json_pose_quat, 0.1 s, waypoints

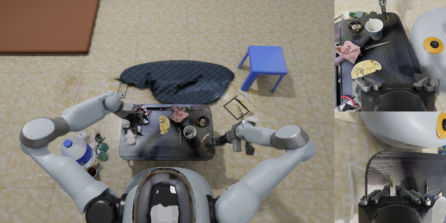R 387 -245 284, 0 57 -82, 0 82 57, 13. L 438 128 447, -12 -49 -86, -97 25 0, 96. Camera -16 -11 1585, 44 1 -90, 1 -100 -1
{"right": {"position": [0.387, -0.245, 0.284], "rotation": [0.001, 0.000, 0.954, 0.301], "gripper": 0.013}, "left": {"position": [0.438, 0.128, 0.447], "rotation": [0.206, 0.593, -0.762, 0.161], "gripper": 0.096}}

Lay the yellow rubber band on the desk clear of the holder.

{"right": {"position": [0.387, -0.249, 0.289], "rotation": [0.000, 0.000, 0.953, 0.302]}, "left": {"rotation": [0.205, 0.591, -0.763, 0.161], "gripper": 0.097}}
